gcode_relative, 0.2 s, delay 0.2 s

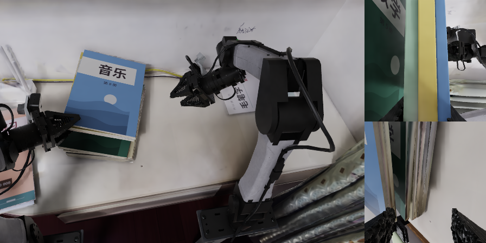R 341 -141 110, 6 77 -63, -7 -63 -77, 53. L 283 142 129, 40 -90 -17, -4 -20 98, 25. Camera -112 12 746, 50 -20 -85, -18 -98 12

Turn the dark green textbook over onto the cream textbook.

T1 G91 G1 X0.5 Y0.0 Z0.0 A0.0 B-0.2 C0.0 S54.2
T2 G91 G1 X0.2 Y0.4 Z-1.1 A0.0 B-0.3 C0.0 S0.0
